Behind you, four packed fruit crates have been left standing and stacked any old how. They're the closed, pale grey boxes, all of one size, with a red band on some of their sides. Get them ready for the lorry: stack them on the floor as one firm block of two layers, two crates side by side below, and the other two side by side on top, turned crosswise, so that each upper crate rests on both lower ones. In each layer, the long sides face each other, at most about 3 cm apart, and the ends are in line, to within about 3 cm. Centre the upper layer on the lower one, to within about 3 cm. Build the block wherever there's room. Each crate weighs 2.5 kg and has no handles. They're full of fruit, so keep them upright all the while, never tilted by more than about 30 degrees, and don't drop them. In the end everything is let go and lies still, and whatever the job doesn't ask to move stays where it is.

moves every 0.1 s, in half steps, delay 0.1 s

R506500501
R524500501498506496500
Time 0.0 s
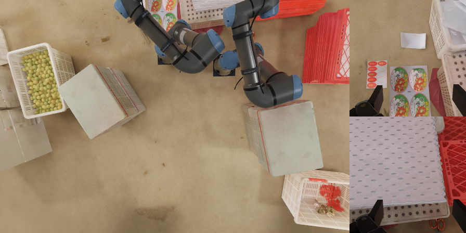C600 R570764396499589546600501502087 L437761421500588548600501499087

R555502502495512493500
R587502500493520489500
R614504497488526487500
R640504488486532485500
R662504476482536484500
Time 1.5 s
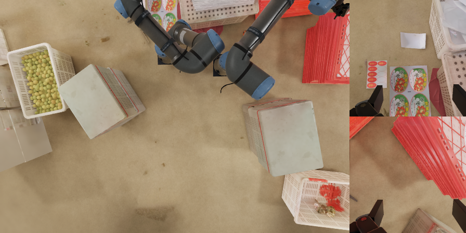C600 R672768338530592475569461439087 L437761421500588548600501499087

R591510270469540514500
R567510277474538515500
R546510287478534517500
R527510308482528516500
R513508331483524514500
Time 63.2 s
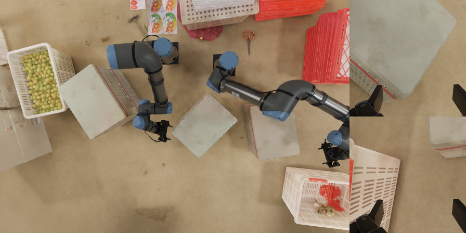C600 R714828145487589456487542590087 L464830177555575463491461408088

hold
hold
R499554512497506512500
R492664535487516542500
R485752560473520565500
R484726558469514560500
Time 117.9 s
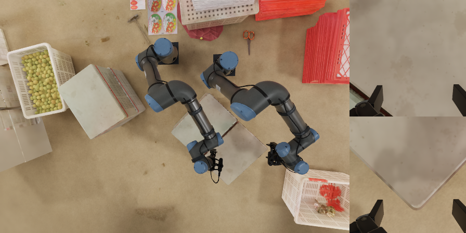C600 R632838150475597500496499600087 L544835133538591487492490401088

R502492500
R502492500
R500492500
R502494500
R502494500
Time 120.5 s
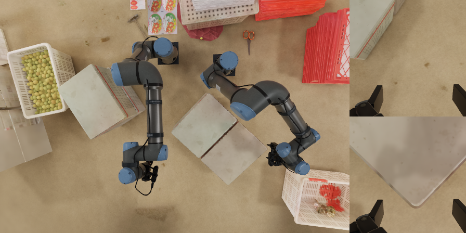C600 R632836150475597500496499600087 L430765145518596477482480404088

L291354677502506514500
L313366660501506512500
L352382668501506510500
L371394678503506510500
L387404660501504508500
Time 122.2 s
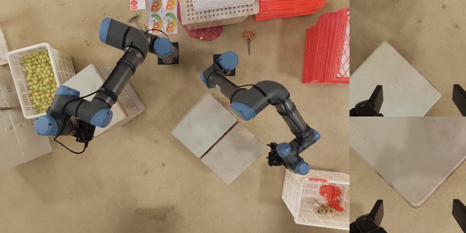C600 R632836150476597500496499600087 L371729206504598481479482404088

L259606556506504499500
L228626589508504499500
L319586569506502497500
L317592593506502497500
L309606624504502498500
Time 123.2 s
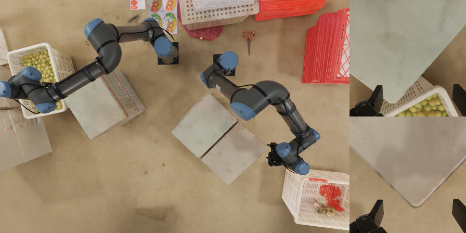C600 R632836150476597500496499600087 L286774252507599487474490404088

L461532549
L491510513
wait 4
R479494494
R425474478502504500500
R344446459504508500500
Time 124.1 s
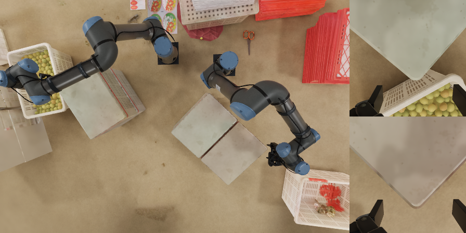C600 R629835149476597500497499600087 L281778258507599487473490404088

R265418452508510501500
R210398464510512499500
R297430483506508499500
R279426505506510497500
R252418530508510497500
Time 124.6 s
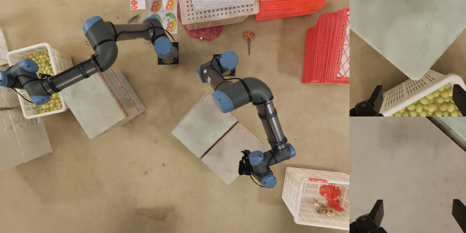C600 R582818142477597507504494600087 L281778258507599487473490404088

R274426530508510497500
R292430552506508497500
R297430571508508497500
R316438565506508497500
R354448565506508497500
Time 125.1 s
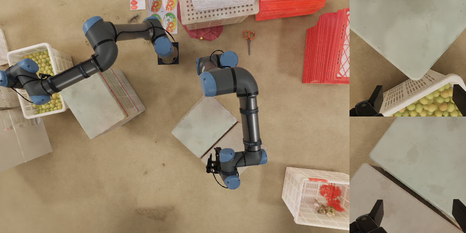C600 R528800154480597514511488599087 L281778258507599487473490404088

R382458562504506498500
R379458568504506498500
R447480532
R485498510
hold
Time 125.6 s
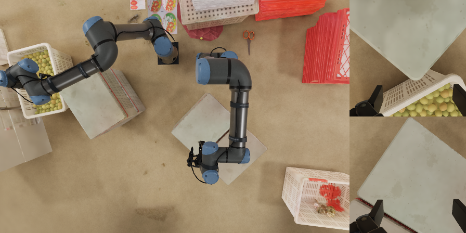C600 R511794163482597516514486598087 L281778258507599487473490404088

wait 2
R482500500
R433494497498502498500
R361484500496504496500
R288476512492508497500
R232470536490508499500
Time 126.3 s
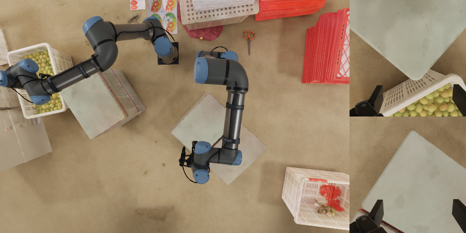C600 R491791164483598514516489598087 L281778258507599487473490404088

R196466571488508501500
R295478557492504503500
R290478582493506505500
R275476614493506507500
R297476606494506505500
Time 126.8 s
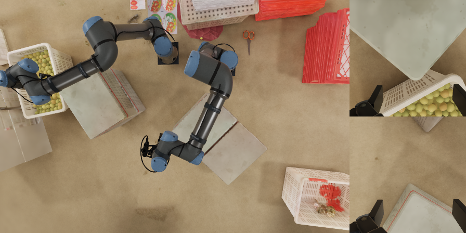C600 R435784181481598507521497598087 L281778258507599487473490404088

R326480614496506504500
R339480621497506506500
R310478654497506508500
R385488604499502506500
R449496548
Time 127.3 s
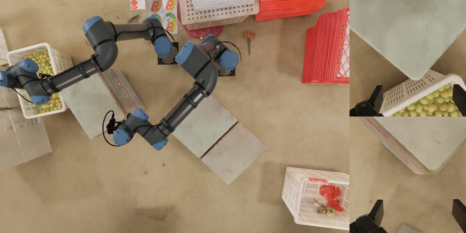C600 R398779208477597506525500597087 L281778258507599487473490404088

R487500512
hold
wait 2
R496512504 L496510498502498496500
R495520509 L489522495501498494500
R494526515 L487530495503496492500
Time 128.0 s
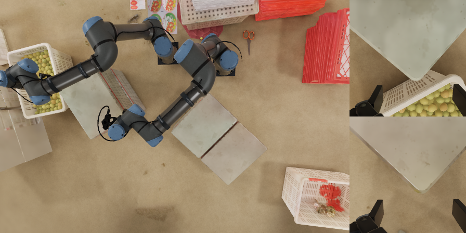C600 R396781210476597505525501597087 L281779258509599488474491404088

R496524515500498500500 L488532497503498492500
R496520515 L488528497503496494500
R497520512 L488530497503498494500
R499524510500498500500 L492532499503496494500
R501528508 L494536501505498491500
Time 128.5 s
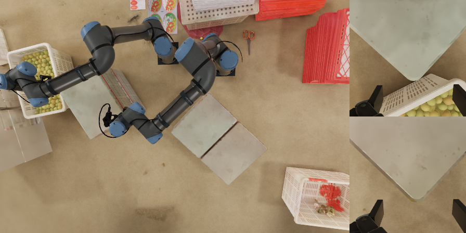C600 R395787213476597505524500597087 L279785257514599490475494403088

R500518504 L496526500503498494500
R500516502 L496524500503498494500
R500516502 L498524502503498494500
R500516502 L498524502
R498514502500498500500 L500522502502498496500
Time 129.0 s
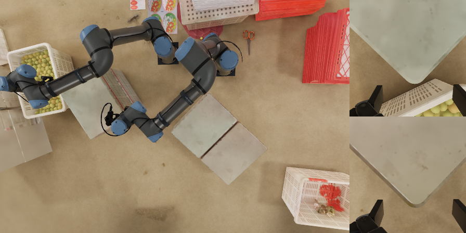C600 R395792213477597505523500597087 L279791257519598493477498403088

R496512502 L500520502502498496500
R496516502 L502520502
R494514503 L506520499504498496500
R490514503500498500500 L510516499502498496500
R488512503 L512512499502498496500
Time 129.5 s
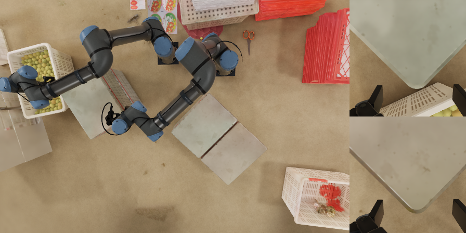C600 R394794213476597505522500598087 L280794257522597495479500402088

R490510503 L510514499
R490508503 L510506499
R488502503 L512500497
R490500503 L510498499
R492500503 L506498497
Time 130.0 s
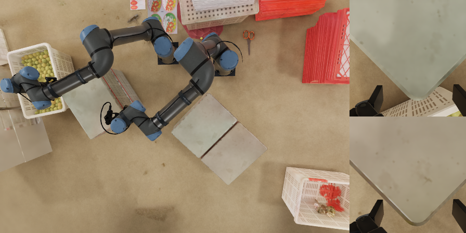C600 R392795214476597505521500598087 L282795256523597495479500402088

R494502503 L504500500
R496502500500500500490 L504500500502500498491
R498500500500500500490 L502500500502500498491
R500500500500500500485 L500500500500500500485
R500500500500500500494 L498504500500500500493
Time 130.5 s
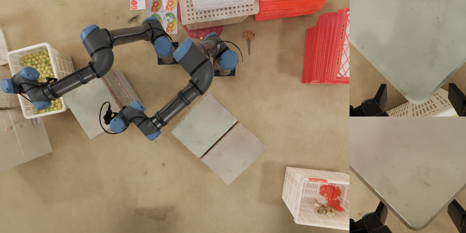C600 R391795214476597505521501598077 L283795256524597496479501402078

R500500502500500500490 L500502500500500500490
R498500504502500500495 L498496500500500500495
R498500504502500500492 L500502500500500500493
R499500506
R499500506500500500493 L500500500500500500493
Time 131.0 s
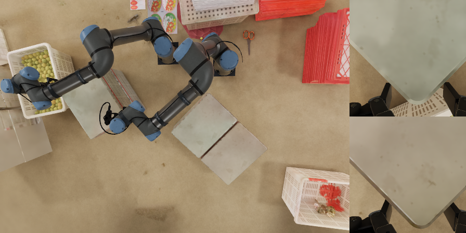C600 R391795213476597504521501598065 L283795256524597496479501402065

R499502506
R499500506500500500493 L500498500500500500493
R499500508
R499500510502502500493 L500498500500500500494
R499500508502502500495
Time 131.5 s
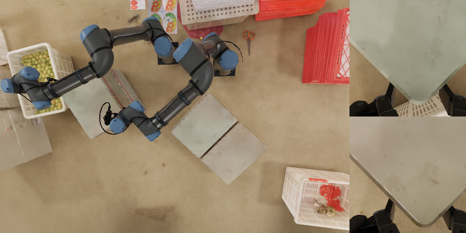C600 R391795213476597504520501598059 L282795257524597496479501402058

R498496504502502500493 L500498498500500500494
R496496504502500502494 L502500496
R496496504502500502491 L502500496500500500494
R496498504500500502492 L504500496
R496496502500502502489 L504500496500500498494
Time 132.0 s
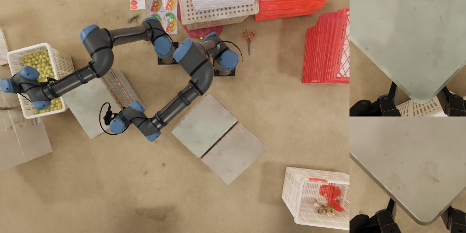C600 R392795213477597505520500598057 L282795257523597496479501402050

R496496502 L500496500
R496496504 L500498498498500498493
R496496504
R496496502 L502500498500500500460
R496496502 L504502498500500500460
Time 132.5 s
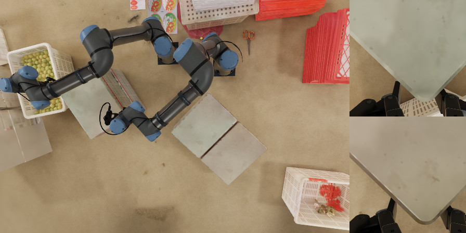C600 R392795213477597505521500598056 L282794257524597495479501402045

R496496502 L504502498500500500460
R496496502 L504502498500500500460
R496496502 L504502498
R496496502 L504502498
R496496502 L504502498
R496496502 L504502498
R496496502 L504502498
R494494505 L506500495
R493492505 L507498495
R493488505 L507494495
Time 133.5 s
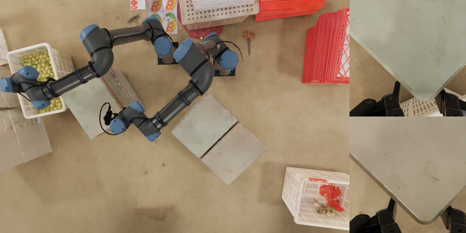C600 R392795213477597505521500598056 L282794257523597496479501402044

R493484505 L507490495
R493480505 L507484495
R493478505 L505482493
R493482505 L505488493
R493488505 L505494493
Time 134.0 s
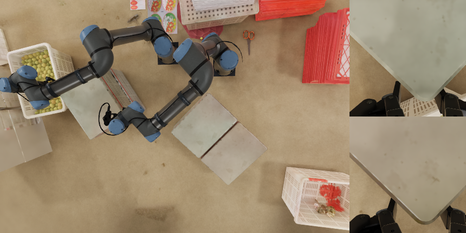C600 R392793213477597505521500598055 L282791257523597496478501402044

R493492505 L506500495
R493492505 L506500495
R493492505 L506500495
R493492505 L506498495
R493492505 L505498493
R493492505 L506498495
R493488507 L507494493
R493484507 L509490493
R495478507 L509484493
R495474509500498502490 L511480491500498498490
R503472512 L515478486500496498490
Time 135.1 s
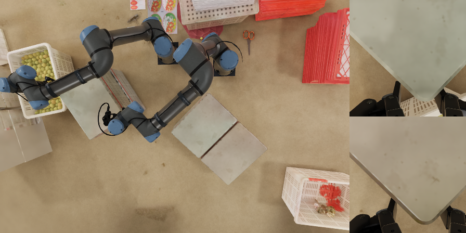C600 R392791213478597505521500598055 L282789258523597496478501402044

R512472513498494502490 L520482482500494498490
R520474518498494504490 L526488477500492498490
R522480518498494504490 L527490475498492498490
R522482518498494504490 L530490477498490498490
R518484516498494504490 L526490479498492498490
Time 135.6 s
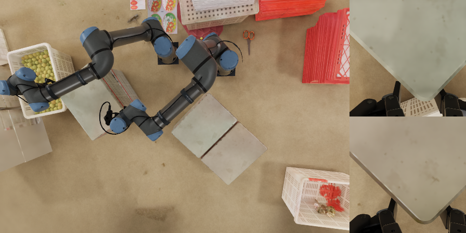C600 R397789215478597504516500599054 L285788255523597497483501401044

R520486516500494504490 L527490475500492498490
R520486516500494504490 L527492475500492498490
R524486517500494504490 L529492475500490498490
R518486516498494504490 L526492477498492500490
R520486514498494504490 L527492475498492500490
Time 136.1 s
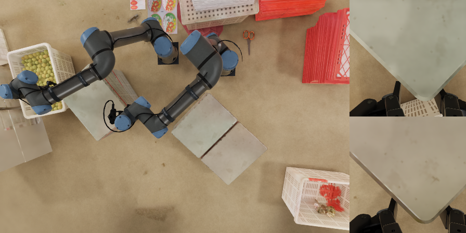C600 R404788218478597503510500599054 L290787250524597499490501401043

R520488516498492504490 L528492477500492500490
R524486517498492504490 L531492472500490498490
R518488514498494504490 L526494477500492498490
R517486512498494504490 L528494477500492498490
R520488514498492504490 L527494475498492498490
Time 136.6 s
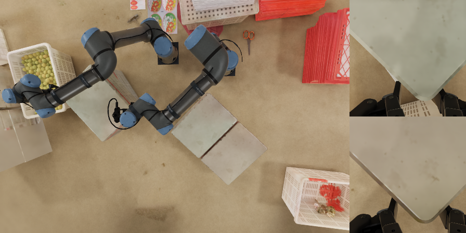C600 R409788220477597501504500600054 L293787246524597500495501400043

R524488517498490502490 L533494472500490498490
R515488512498494502490 L526494479498492500490
R517490510500496502490 L528494481500494500490
R519490508500496504490 L532494482500494500490
R527490511500494504490 L537494476500494498490
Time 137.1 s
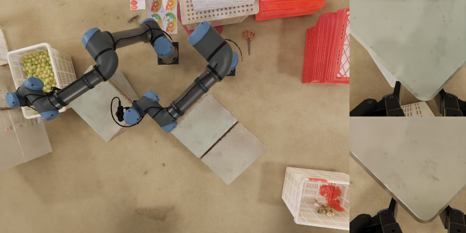C600 R416788222478598500499500600053 L298787242523597502501501400043

R521488510498494504490 L534494478498494498490
R523488505 L534494482
R522490500 L537494486
R528490495 L541494487
R524490497 L539494490
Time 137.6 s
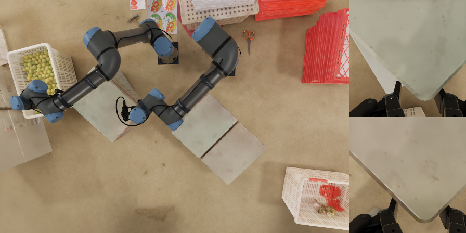C600 R422787223478597499496500600053 L305787239524597502503501400043

R524490497 L539494490
R524492497 L539496490
R526492495 L541496487
R524490495 L539496488
R524490495 L539494490
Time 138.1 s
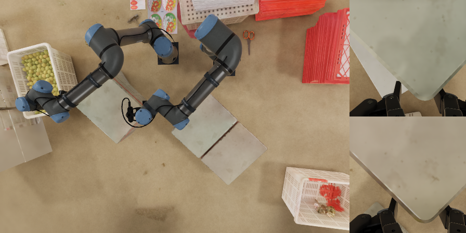C600 R429788221478597499496500600053 L312787238524597502503501400043

R524490495 L539494490
R528492497 L541494489
R524492497 L539496490
R524492497 L539496490
R524492495 L539496490
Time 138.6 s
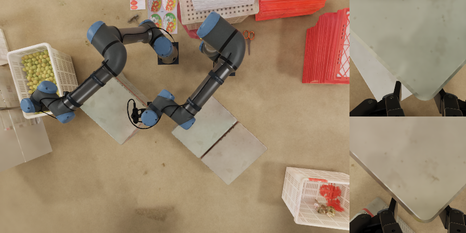C600 R436788220477597499496500600053 L318787236523597502503501400043

R528490495 L541494487
R526492495 L539496490
R524492495 L539496490
R524492497 L539496490
R526492497 L541494487
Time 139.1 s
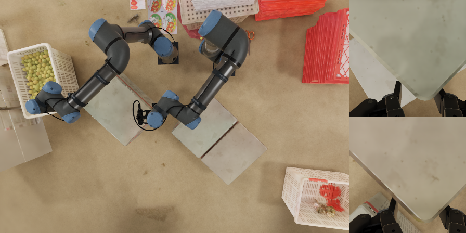C600 R443787218477597499496500600053 L325787235523597502503501400043

R524492497 L539494490
R524492495 L539496490
R526492495 L539496490
R526492495 L541496487
R524492497 L539496490
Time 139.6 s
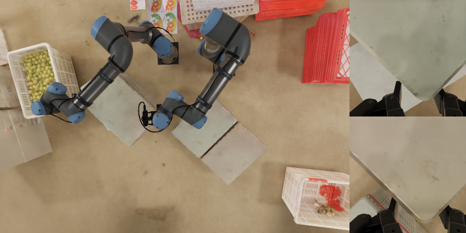C600 R450787217477597499496500600053 L332787233524597502503501400043

R512492499 L527496493
R510492499 L525496493
R510492499 L525496491
R516494498 L531496490
R514494498 L529496491
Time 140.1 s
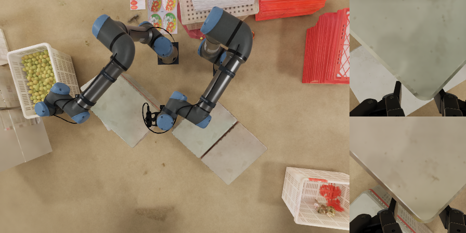C600 R455787216477597499496500600053 L337787232523597502503501400043

R512494499 L525496493
R510492499 L525496493
R506492501 L521496494
R506492501 L519496494
R504494502 L519496494
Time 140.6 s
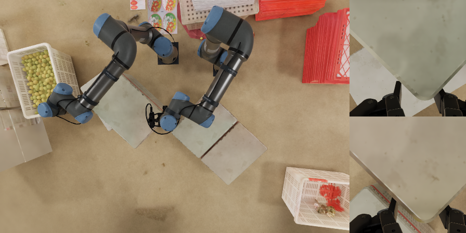C600 R458787215477597499496500600053 L340786231523597502503501400043

R504494500 L519496494
R504494500 L517498494
R504492500 L517496494
R502492502 L517498494
R500494502 L515496494
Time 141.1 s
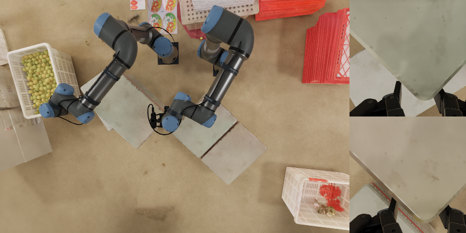C600 R460787214477597499496500600053 L343786230523597502503501400043

R500494502 L514498496
R500494502 L514496496
R500492502 L514496496
R500494502 L513496494
R500494500 L513496494
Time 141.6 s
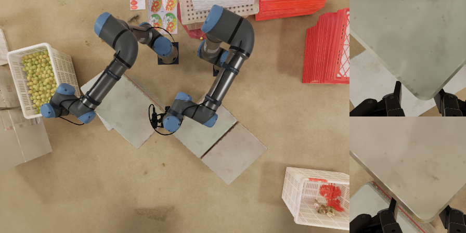C600 R462787214477597499496500600053 L344786230523597502503501400043

R500494500 L514496496
R500492500 L514496496
R500492502 L514498496
R500494502 L513498494
R498494502 L513496494
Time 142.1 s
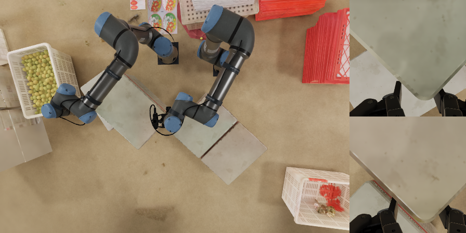C600 R463787214477597499496500600053 L345787230524597502503501400042

R498494502 L514496496
R496494502 L512496497
R496494502 L510498497
R494494503 L509496495
R494492503 L510496497
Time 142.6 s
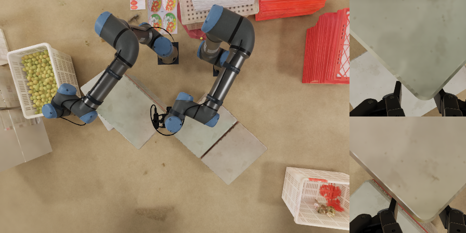C600 R464787214477597499496500600053 L346786230523597502503501400042

R494492503 L508496497
R494492503 L508496497
R494494501 L508496497
R494494501 L508496497
R496492500 L513496494
R500492500 L517496494
R508494499 L523498493
R512494499 L527498493
R518494496 L535498490
R522492496 L539496490
R518492498 L533496490
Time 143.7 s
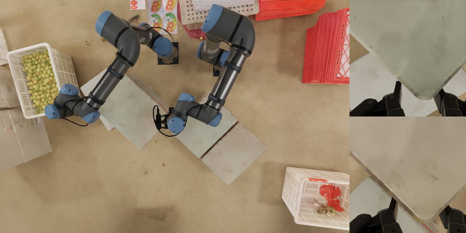C600 R468787212477597499496500600053 L350787228523597502503501400042

R518492498 L533496492
R520494496 L535496490
R526494495 L543498489
R526494495 L541496489
R522494496 L537498492
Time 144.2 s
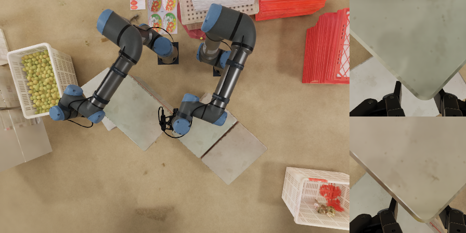C600 R475787211477597499496500600053 L357787227523597502503501400042

R522494496 L537496490
R522494496 L539498490
R526494495 L541496489
R526494495 L541496489
R522494496 L537496490
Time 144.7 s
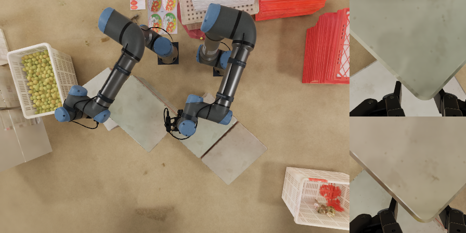C600 R481787209477597499496500600053 L364786225523597502503501400042

R522494496 L537498490
R522494496 L539498490
R526494495 L541498489
R526494495 L541496489
R522496496 L537496492
